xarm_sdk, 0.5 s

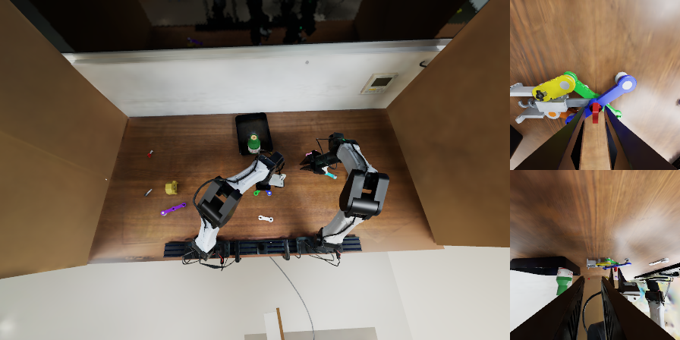R 355 -208 100, 4 65 -76, -100 6 0, 23. L 288 -12 40, 1 2 -100, -100 6 0, 26. Camera 28 26 910, 37 0 -93, -4 -100 -1
right.set_servo_cartesian([355.0, -208.2, 100.4, -179.9, 40.8, -93.6])
right.set_gripper_position(202)
left.set_servo_cartesian([288.4, -12.0, 40.2, -179.8, 1.4, -93.2])
left.set_gripper_position(231)

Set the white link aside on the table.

right.set_servo_cartesian([338.3, -194.7, 99.0, -174.3, 37.4, -78.9])
right.set_gripper_position(201)
left.set_servo_cartesian([289.4, -12.8, 55.2, -179.7, 1.1, -93.1])
left.set_gripper_position(238)
